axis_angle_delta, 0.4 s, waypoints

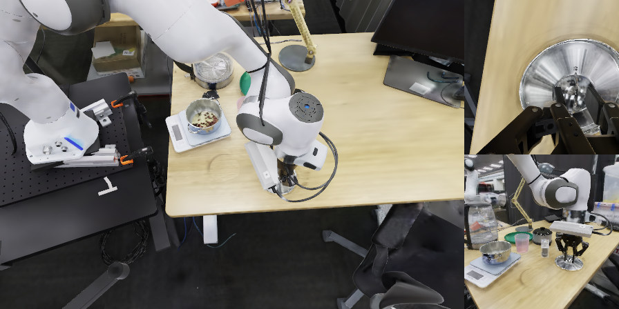R 572 -363 21, 0 0 -100, 1 100 0, 30. Camera 332 -597 760, 15 42 -89, 94 -34 0

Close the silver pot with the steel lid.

position: -0.3 0.2 0.3; rotation: 0.98 0.08 -0.16 0.2; gripper: 3.0
